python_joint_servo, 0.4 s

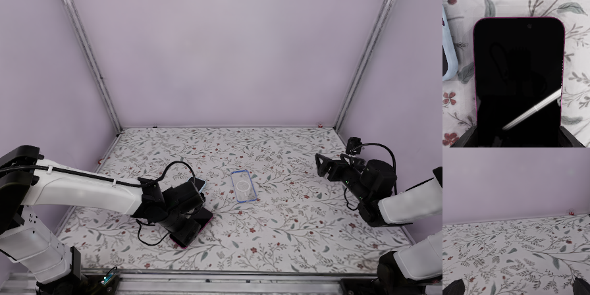R joints 3 84 13 65 -8 9, 368 -356 150, 98 18 -9, 17 -97 -17, 94. L joints -63 93 49 -30 -8 -26, 165 130 26, 26 -18 -95, -59 -81 -1, 71. Camera -175 4 651, 76 2 -65, 2 -100 -2
right.servo_j([0.049, 1.466, 0.232, 1.133, -0.140, 0.165])
right.gripper.move(0.094)
left.servo_j([-1.095, 1.617, 0.848, -0.529, -0.142, -0.456])
left.gripper.move(0.071)

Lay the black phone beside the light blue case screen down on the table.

right.servo_j([0.292, 1.380, 0.245, 1.008, -0.245, 0.724])
left.servo_j([-1.021, 1.434, 0.872, -0.484, -0.044, -0.664])
left.gripper.move(0.030)
